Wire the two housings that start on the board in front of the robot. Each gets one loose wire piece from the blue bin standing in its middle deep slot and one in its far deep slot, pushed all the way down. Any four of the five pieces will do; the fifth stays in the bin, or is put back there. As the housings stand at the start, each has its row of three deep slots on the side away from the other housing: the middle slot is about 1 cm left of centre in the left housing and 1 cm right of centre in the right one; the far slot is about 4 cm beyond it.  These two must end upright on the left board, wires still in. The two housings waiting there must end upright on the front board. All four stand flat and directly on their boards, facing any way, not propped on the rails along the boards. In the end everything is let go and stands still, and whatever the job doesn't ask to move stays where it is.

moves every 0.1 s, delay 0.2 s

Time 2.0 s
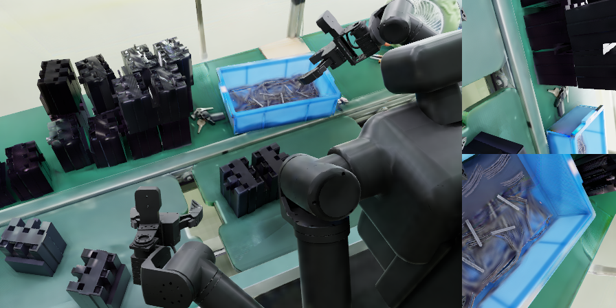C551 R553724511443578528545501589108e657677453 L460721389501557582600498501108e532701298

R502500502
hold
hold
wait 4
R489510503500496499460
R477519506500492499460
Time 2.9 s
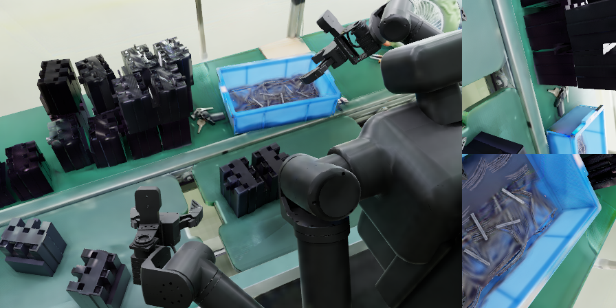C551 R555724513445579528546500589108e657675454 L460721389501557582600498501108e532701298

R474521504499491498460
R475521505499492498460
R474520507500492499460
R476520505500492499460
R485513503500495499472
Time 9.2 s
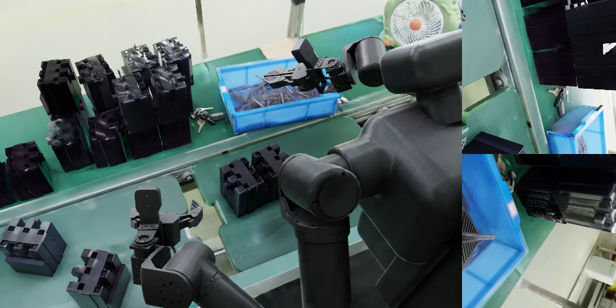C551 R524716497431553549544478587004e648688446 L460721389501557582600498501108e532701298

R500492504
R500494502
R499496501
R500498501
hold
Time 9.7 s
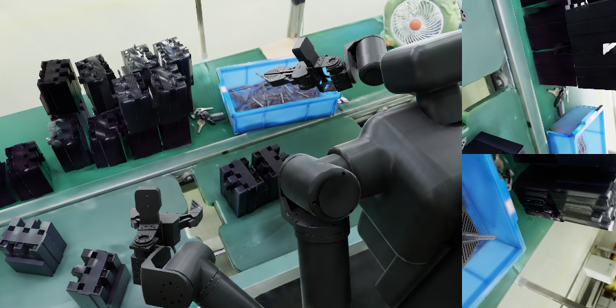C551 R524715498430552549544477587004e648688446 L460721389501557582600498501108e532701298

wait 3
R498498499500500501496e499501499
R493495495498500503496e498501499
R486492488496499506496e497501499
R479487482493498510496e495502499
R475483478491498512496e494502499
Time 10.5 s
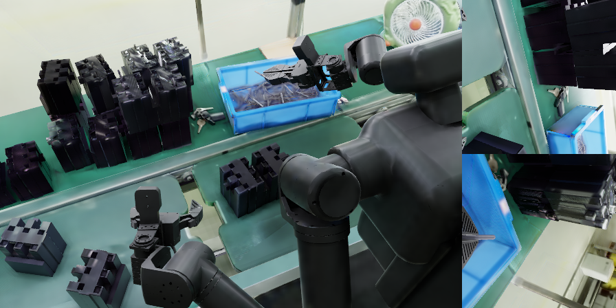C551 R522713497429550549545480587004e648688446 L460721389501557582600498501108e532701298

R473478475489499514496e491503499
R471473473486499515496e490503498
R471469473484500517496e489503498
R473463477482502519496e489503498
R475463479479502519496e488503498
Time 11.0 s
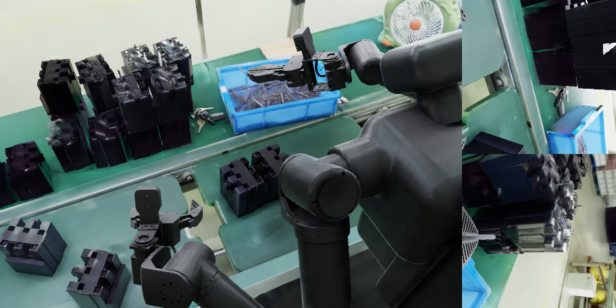C551 R509700485416539538545510589004e645689446 L460721389501557582600498501108e532701298

R477463482476503519496e486503497
R481465487474505518496e485503497
R485470491471506516497e485503497
R487476496469506515496e485502497
R489483500467507513496e484502496
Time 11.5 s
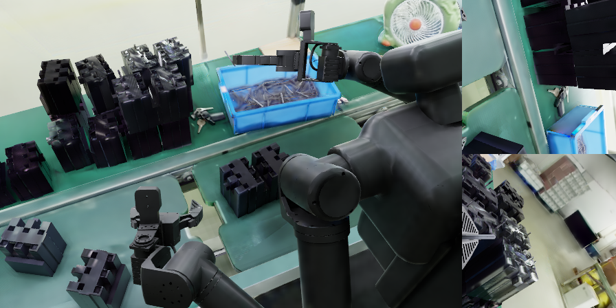C551 R498680477408523532539561569004e638690444 L460721389501557582600498501108e532701298

R492494500465508510497e484502496
R492504498463507507496e484502495
R492514495463506504496e484502495
R493521492462506502496e484501495
R494528484462505499497e484501495
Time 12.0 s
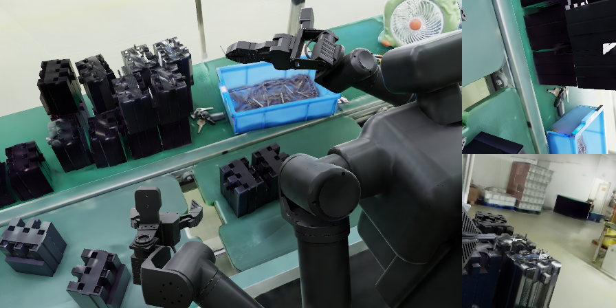C551 R494676477408526530530595510004e631691442 L460721389501557582600498501108e532701298

R494534475463503496496e484501495
R495535467463501494497e485500495
R497535461465500492496e485500495
R499533456467500491496e486500495
R501530451469498491496e487500495
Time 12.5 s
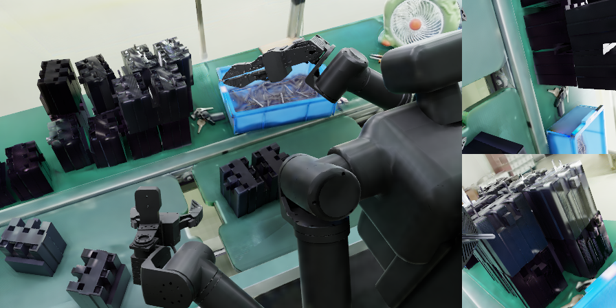C551 R492693466413548510535575444004e624692440 L460721389501557582600498501108e532701298

R503526448471497490496e488500495
R506521449474497490496e489500495
R507515450477496491496e490500496
R508512454480495491496e491499496
R508508460483496492496e492499497
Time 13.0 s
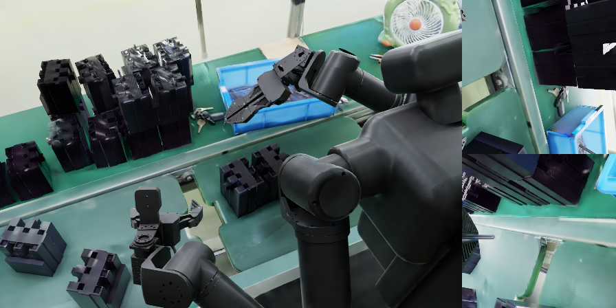C551 R494706443422559480546533417004e618692438 L460721389501557582600498501108e532701298

R507505469487497494496e494499498
R506503477491497495496e495500498
R503501486495498497496e496500498
R500500493e498500499
R499500497
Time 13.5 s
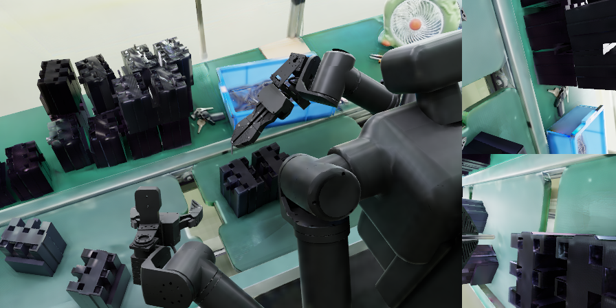C551 R499710424432561458553501416004e615692437 L460721389501557582600498501108e532701298

R499500498
R499500498
R499501498
R499501498
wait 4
R498512498
R497522497
R499525496
R499517498e500509488
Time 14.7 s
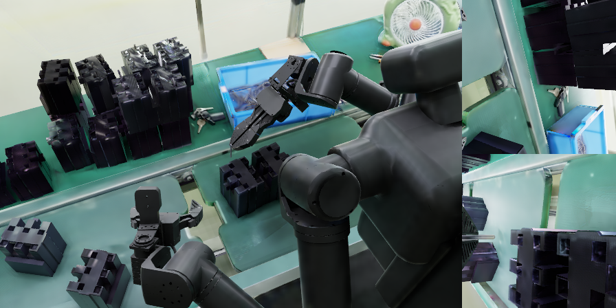C551 R498713423433560457554501416004e615692436 L460721389501557582600498501108e532701298

R500514500e501508490
R500512498
R501512500
R501510501
R502512502
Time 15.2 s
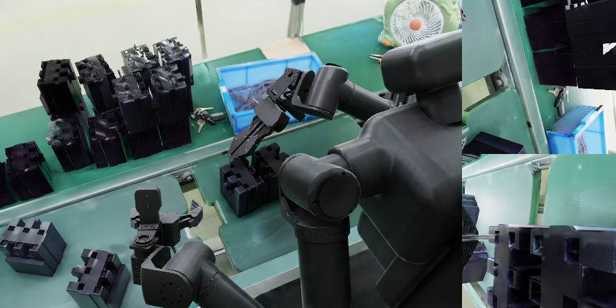C551 R497720421433560457554501416004e615696432 L460721389501557582600498501108e532701298

R503515502
R504518502
R505520503499502497497
R506520504499502496497
R506519504499502496497
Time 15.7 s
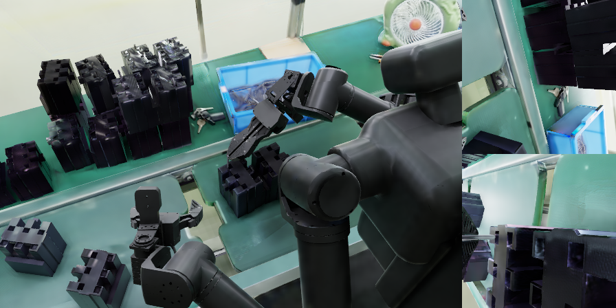C551 R496720421431558456556503417004e616697431 L460721389501557582600498501108e532701298

R507519504500502496497
R507519504500502496497
R507519504500502496497
R507519504500502495497
R507519504500502495497
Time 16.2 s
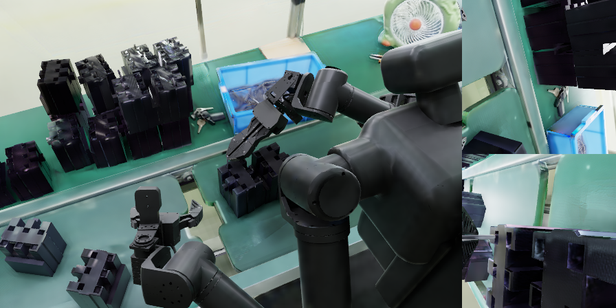C551 R496720421431557456556503417004e616697430 L460721389501557582600498501108e532701298

R507519504500502495497
R507519504499502495497
R507519504499502496497
R507519505500502496497
R508519505500502495497
R508519505500502495497
R508519505500502495497e502504496
R500500500500500500497
R500500500
R501498501
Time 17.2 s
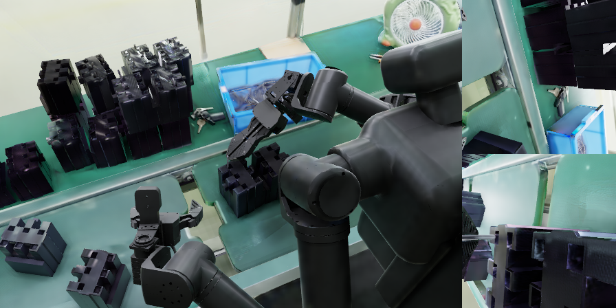C551 R496720421431558456556503417004e616697430 L460721389501557582600498501108e532701298

R502498501
hold
hold
hold
hold
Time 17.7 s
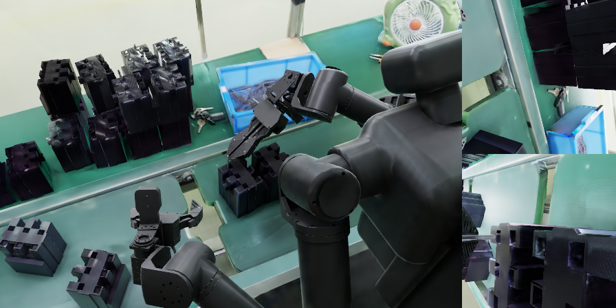C551 R496720421431558456556502417004e615697430 L460721389501557582600498501108e532701298

R506487505501501497496
R512473510500502495496
R506478508
R501492505e497499499
Re498502496
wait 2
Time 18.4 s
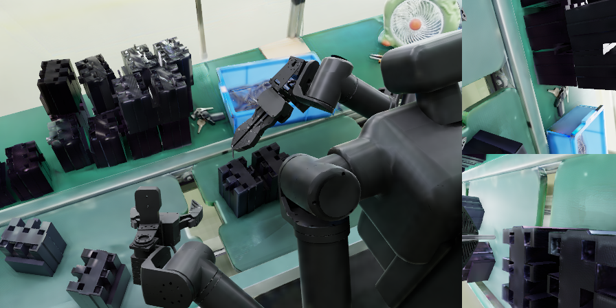C551 R499713423433561457554500416005e614694433 L460721389501557582600498501108e532701298

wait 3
Re501498503 Le500500500
R495502497
R496503499e498496504 Le500500500
R498501498e500495507 Le500500500
R495501498
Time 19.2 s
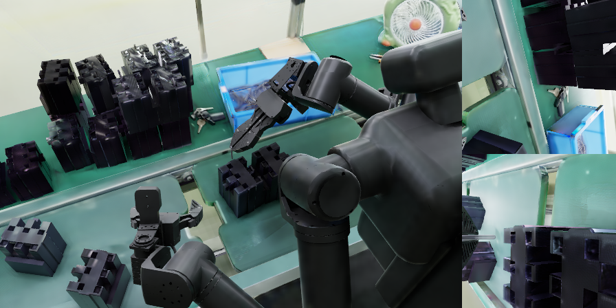C551 R498714422433560457554500416005e614694433 L460721389501557582600498501108e532701298

R496511499
R498518497
R500520498
R501517500
R501514501
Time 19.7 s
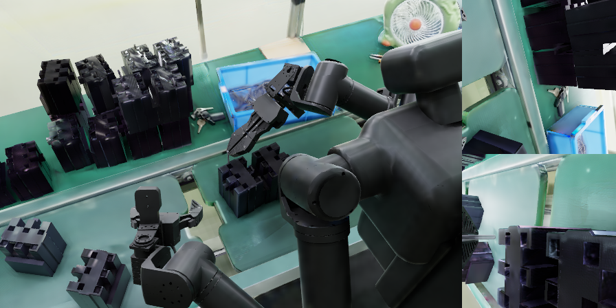C551 R496717422433560457554500416005e614694432 L460721389501557582600498501108e532701298

R501511500e500506491
R502510500e500506492
R500508498
R500508500
R500508500
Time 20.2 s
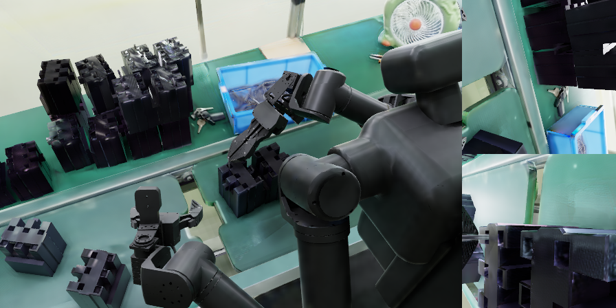C551 R497723422433561457554500416004e615697430 L460721389501557582600498501108e532701298

R500506500
R501503500
hold
hold
hold
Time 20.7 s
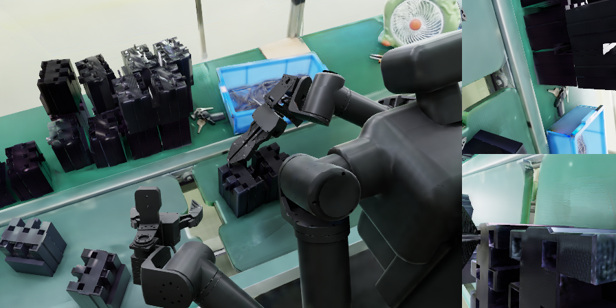C551 R497726422433561457554500416004e615697429 L460721389501557582600498501108e532701298

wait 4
R500500500500500500518
R500499500500500500518
R500499500500500500515e500499502 Le500500500
R501480502503498498506
R502460505507496497500
R504461517512493497500
R509476526514492495500
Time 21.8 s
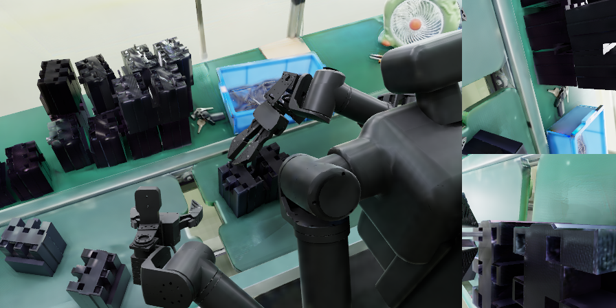C551 R498722422436564457555500417021e614695432 L460721389501557582600498501108e532701298

R508490524511496495500
R510496525511495495500
R515501528512493494500
R511500527510496495500e503484514
R511502525510495495500
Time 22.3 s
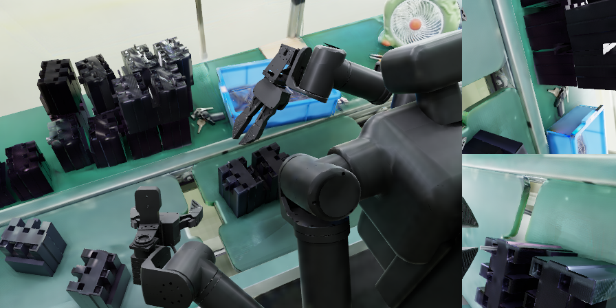C551 R502713430445575462565510425021e611683443 L460721389501557582600498501108e532701298

R514505529512492494500
R511504526510495495500
R511503526510496495500
R515504529513493494500
R512503526510495495500e505480513
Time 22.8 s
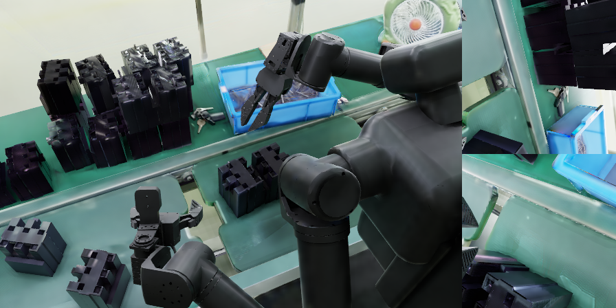C551 R509715445457587474575518436021e614674451 L460721389501557582600498501108e532701298

R512503525510495495500e504479512
R515503531513493494500
R512503526510495495500
R512503525510495495500
R515504530512493493500
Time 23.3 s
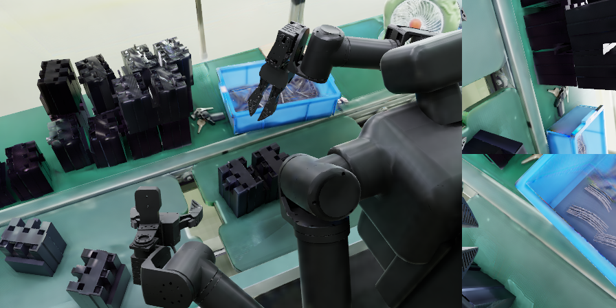C551 R515717458468594488583522449021e616665456 L460721389501557582600498501108e532701298

R512502525509496495500
R511502525510496495500e504481507
R515504530513493494500e504478508
R512502526510495495500
R513503526510495495500
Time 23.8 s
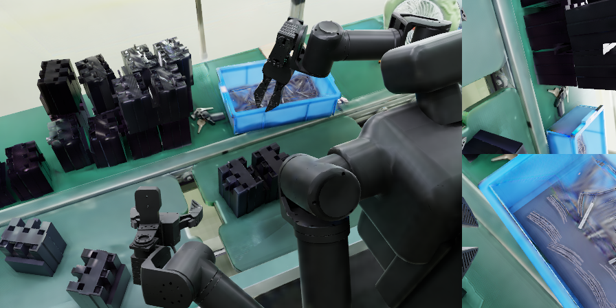C551 R521719469477597500589522460021e617659458 L460721389501557582600498501108e532701298

R514503530512493494500
R512502525509496495500
R512502525510495495500e502484504
R514504530513493494500e503481504
R513502525510495495500
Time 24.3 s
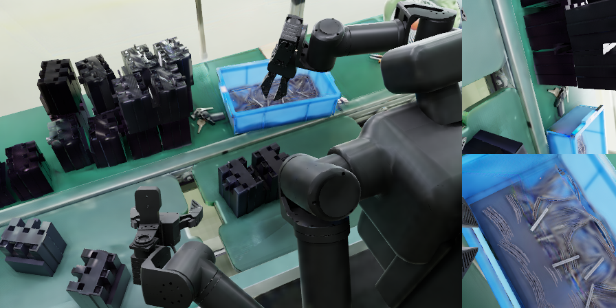C551 R528721484486597519595519476021e620653461 L460721389501557582600498501108e532701298

R513502525510495495500
R515503531512493494500
R512503524509495495500
R512505523510496495500e500490501
R513509528513493494500e500491501
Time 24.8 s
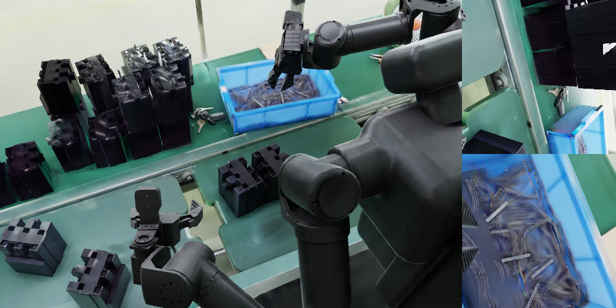C551 R535723497492593537599513491021e621648462 L460721389501557582600498501108e532701298

R512507522509495494500
R510514517509495494500
R508519520512493494500
R507520512508495495500
R504520505504498497500
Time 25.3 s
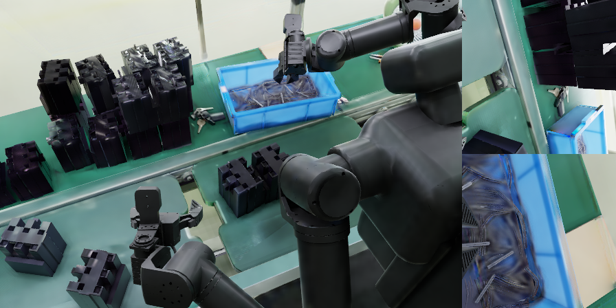C551 R540728509495584553600504502021e622646462 L460721389501557582600498501108e532701298

R501518502
R501519499
R500514500
R499511500501499500500
R499509500
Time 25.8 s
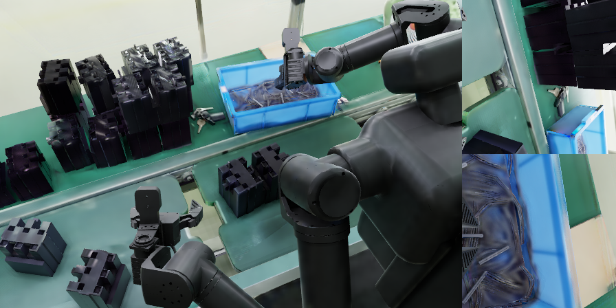C551 R542737512497581558600500506021e620651461 L460721389501557582600498501108e532701298

R500509499
R499508500e500511498
R499508500e500512497
R500508499
R501504500
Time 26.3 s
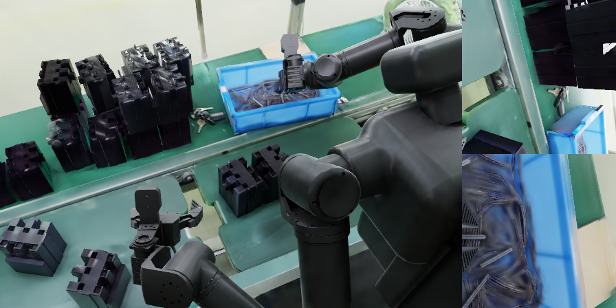C551 R541741512496580559600500507021e619654461 L460721389501557582600498501108e532701298

hold
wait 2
R498515500
R498530499
R501530497
R501515497500499499479
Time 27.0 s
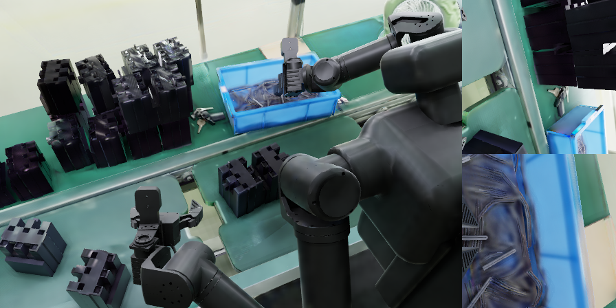C551 R541746512496581559600501507021e619657460 L460721389501557582600498501108e532701298

R500504499500500499479
R501504498499500499486
R500504497
R501504497
R501503497
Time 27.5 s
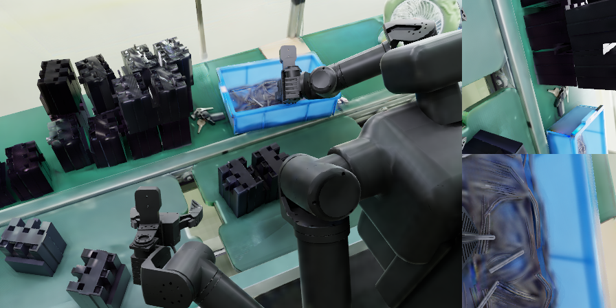C551 R541751512496580560600500507004e618660458 L460721389501557582600498501108e532701298

R500481496496496502497
R499458494494494504497
R494442492493492508497
R489443483490489510497
R486451474489488510497
R484454469490488510497e528484505
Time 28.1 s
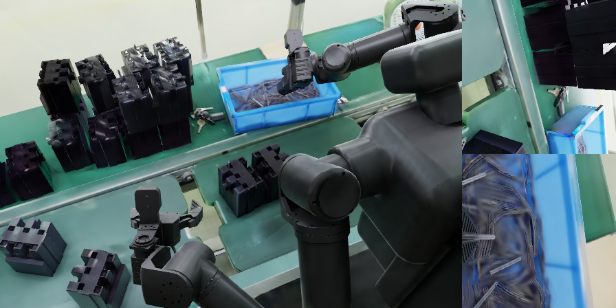C551 R540736507485586549598508517004e627651463 L460721389501557582600498501108e532701298

R483458463489488510497e524489503
R483459463489488510497
R490475480494493506496
R497490496
hold
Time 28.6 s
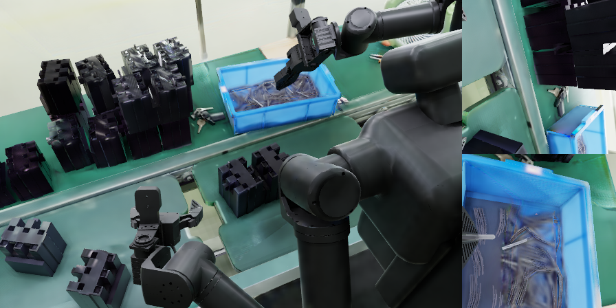C551 R533718491463589527590528533004e639643465 L460721389501557582600498501108e532701298

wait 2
R498500497499501501496e499501500
R490500489497502503496e496506500
R479501478493504505496e490513499
R469503464489506507496e485520497
R463502454485507509496e482526496
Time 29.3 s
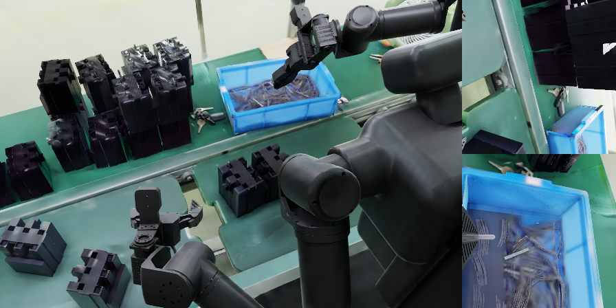C551 R529715488459588524589533530004e639644465 L460721389501557582600498501108e532701298

R461502447481509510496e481532493
R462500443477512510496e480536490
R464500438474513509496e479539486
R469498437471515508496e479542482
R475497437469516506496e480543479
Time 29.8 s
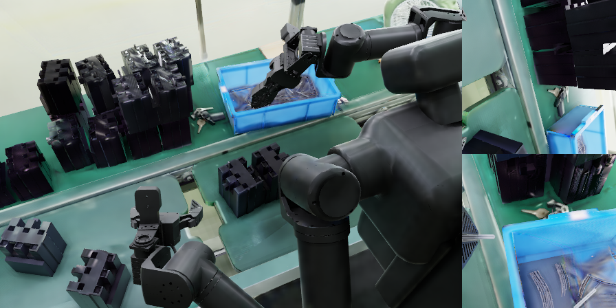C551 R513715467449585507586551503004e631656463 L460721389501557582600498501108e532701298

R480497439467516504496e482542475
R486496441466515502496e483540473
R492495446466514499496e485537471
R496494451468512498496e487533471
R498494456471511497496e489529472
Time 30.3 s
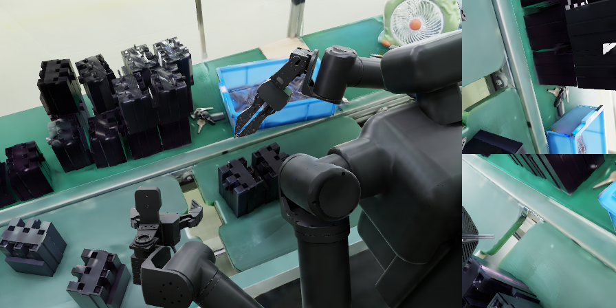C551 R501713435439575475573541445004e621678450 L460721389501557582600498501108e532701298

R501495462474509496496e491524474
R502494468478507497496e494520477
R503495478483505498496e497515483
R502496486490502499496e498508490
R500498494496501500496e498503496
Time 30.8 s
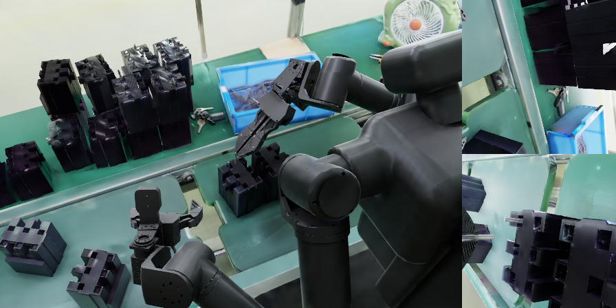C551 R502711416437563454562505422004e616691438 L460721389501557582600498501108e532701298

R499498497
hold
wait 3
R500512499
R499522499
R501527499
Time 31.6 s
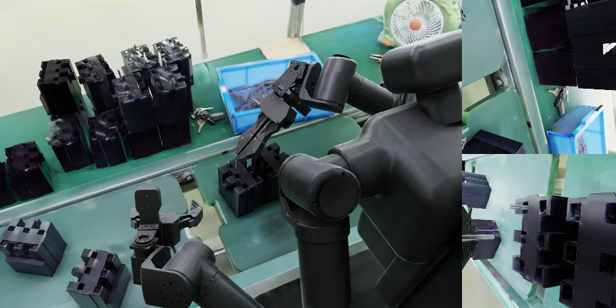C551 R502711413436560451561501421004e616693435 L460721389501557582600498501108e532701298

R502519500e500513483
R502515501e498513481
R499512497
R500512499
R500510501
